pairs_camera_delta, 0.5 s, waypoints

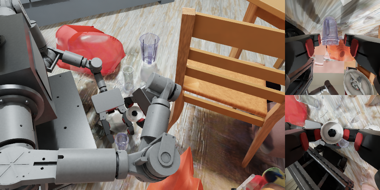R -44 99 1128, -34 24 91, 54 84 -2, 60. L -120 243 1224, 39 90 -20, 90 -33 27, 106. Camera 1179, 0 -65 -76

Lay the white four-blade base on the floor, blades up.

R: position x=+0 y=+0 z=+0 grip=-11 | L: position x=+50 y=-133 z=-31 rotation rx=-10.9 ry=-0.8 rz=-13.8 grip=+1
